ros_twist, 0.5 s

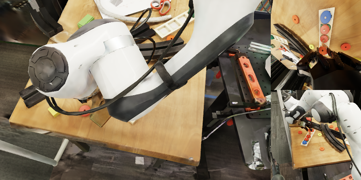R 626 101 63, -10 -41 -90, 67 64 -37, 36. Camera 525 410 634, 1 -45 -89, -100 -1 0

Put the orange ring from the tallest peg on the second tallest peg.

twist: {linear: {x: 0.000, y: 0.002, z: -0.001}, angular: {x: 0.00, y: 0.00, z: 0.00}}
gripper: {position: 0.000}
